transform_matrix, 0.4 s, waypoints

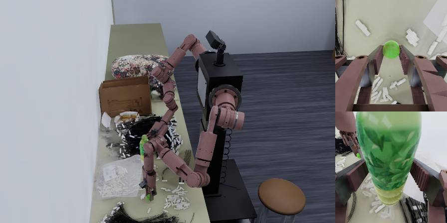R 388 190 143, 58 74 -35, 79 -61 2, 61. L 378 432 36, 1 0 -100, 46 -89 1, 28. Camera 401 1561 1343, -8 -82 -56, -99 10 0
right matrix: 0.201 0.789 0.581 0.388 0.283 -0.615 0.736 0.190 0.938 0.016 -0.347 0.143; gripper: 0.061
left matrix: 0.889 0.457 0.008 0.378 0.457 -0.889 -0.002 0.432 0.006 0.006 -1.000 0.036; gripper: 0.028

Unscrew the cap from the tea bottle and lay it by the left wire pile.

right matrix: 0.200 0.789 0.581 0.388 0.284 -0.614 0.736 0.190 0.938 0.018 -0.347 0.143; gripper: 0.020
left matrix: 0.889 0.457 0.005 0.376 0.457 -0.889 0.000 0.432 0.004 0.003 -1.000 0.021; gripper: 0.052
